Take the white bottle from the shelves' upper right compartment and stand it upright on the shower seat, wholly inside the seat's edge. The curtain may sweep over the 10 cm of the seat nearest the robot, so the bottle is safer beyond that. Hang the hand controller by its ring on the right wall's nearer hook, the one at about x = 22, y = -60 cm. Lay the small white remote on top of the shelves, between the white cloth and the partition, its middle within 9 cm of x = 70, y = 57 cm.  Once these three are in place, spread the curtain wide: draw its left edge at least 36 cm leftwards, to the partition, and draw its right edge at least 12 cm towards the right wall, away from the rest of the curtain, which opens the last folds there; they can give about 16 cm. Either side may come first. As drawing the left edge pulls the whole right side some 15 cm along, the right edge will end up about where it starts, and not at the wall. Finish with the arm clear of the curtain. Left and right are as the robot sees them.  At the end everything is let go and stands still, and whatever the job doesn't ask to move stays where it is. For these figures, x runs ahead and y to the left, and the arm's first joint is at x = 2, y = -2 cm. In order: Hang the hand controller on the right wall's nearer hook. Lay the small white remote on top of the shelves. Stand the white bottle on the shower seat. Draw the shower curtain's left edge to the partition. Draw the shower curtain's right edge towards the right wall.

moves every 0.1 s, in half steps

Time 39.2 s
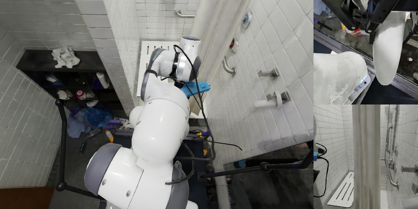C562 R526676342497594465413481455043e494588254

R343516628489404490490
R337512627491406489490
R332510624493408489490
R324510623493410489490
R318512620495412489490
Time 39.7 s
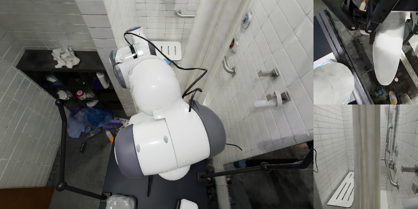C562 R495678364524593473453487413043e508575273

R312516620495414489490
R307518615497416492490
R309520615499416490490
R308522617501418490490
R306524617503418490490
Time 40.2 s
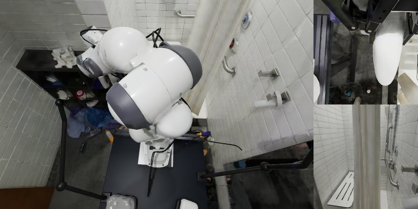C562 R459680383538592493504491400043e500567301

R304528617503418492490
R302530616505420495490
R300532616505420497490
R300532616506422497490
R300534618508422497490
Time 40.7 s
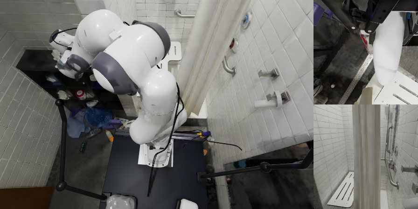C562 R423684401535592517553496415043e486571325

R298538620510424497490
R299542624512424498490e411582633
R301546628512424498490e410594627
R309554639512426498490
R318558651515428496490
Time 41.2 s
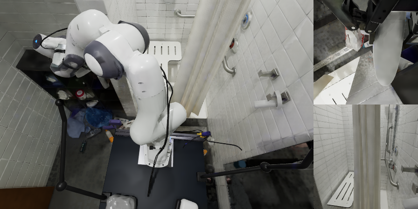C562 R389690422521589539587501450043e472584345

R336568669517432494490
R348576679519434493490
R371590690519440493490
R386600696519444491490
R408614687519456493490
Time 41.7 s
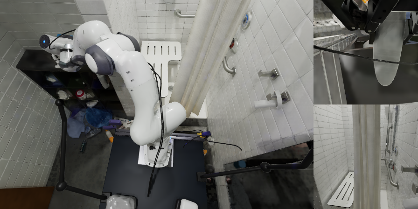C562 R368702453505585552599502487043e461607362

R422626675517464492490
R442628641515478494490
R454626613513486496490
R462588572510492497490
R466550542510494499490
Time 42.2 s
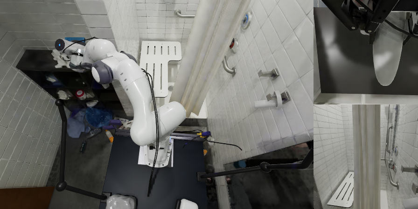C562 R363723475501583555600500497043e454636370

R469518522510496499490
R472500510508496499490
R477498503508496497490
R482502500506496497490
R488508496505496495490
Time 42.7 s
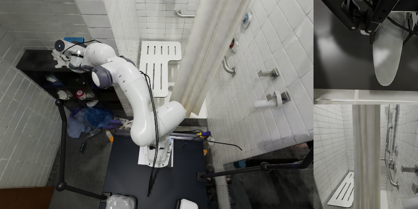C562 R360723477500582557600501499043e451642369

R496510499505498497490
R502506502
R506502503
R506498503
R504496501
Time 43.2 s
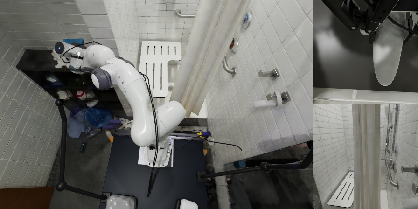C562 R359724477500581559600500500043e450644369

hold
hold
hold
hold
hold
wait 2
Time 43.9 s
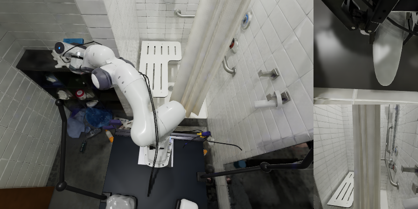C562 R359724477500581559600500499043e450644369

hold
hold
hold
R501500496
hold
hold
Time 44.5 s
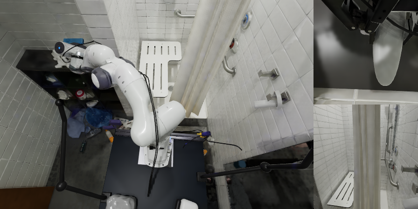C562 R360724477501581559600500499043e451643369

hold
hold
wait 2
R498520500
R500538500
R500550500
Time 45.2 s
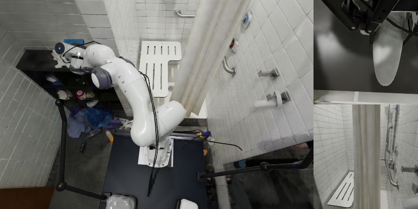C562 R360726476501581558600499499043e451643369

R499554504
R497544508
R497538510
R494530513
R494528515
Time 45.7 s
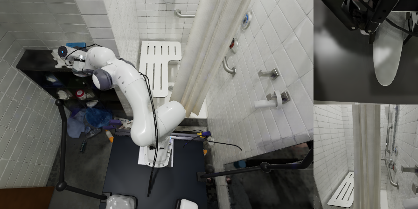C562 R361732475501582557600499500043e451646369

R492526515
R492524515
R492524515
R490524515
R490520515
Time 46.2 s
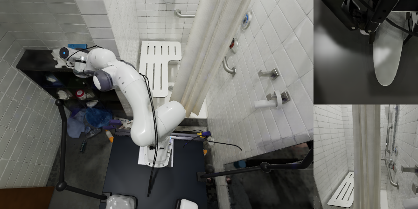C562 R362736475501582557600499499043e451649369

R490516513
R488512513
R488508513506500501526
R488506513506500501526
R488508511504500501526
